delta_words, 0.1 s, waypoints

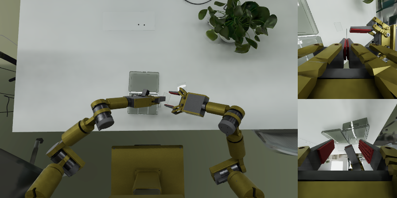R 100 1220 173, -71 66 25, -33 1 -94, 60. L 64 1215 174, 76 63 16, 65 -73 -24, 1. Camera 1356, 0 99 14, 100 0 0

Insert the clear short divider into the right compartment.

R right 30 up 9 away 8 ccw 4 tipright 8 open 1 L left 9 up 4 near 2 tipaway 6 cw 14 tipleft 7 close 1
